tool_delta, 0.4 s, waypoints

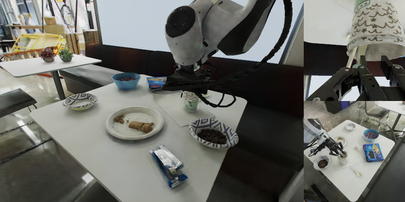R 184 206 606, 36 63 69, -89 0 47, 30. Camera 345, 0 45 89, 100 0 0

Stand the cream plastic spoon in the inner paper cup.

R481503468501504500503
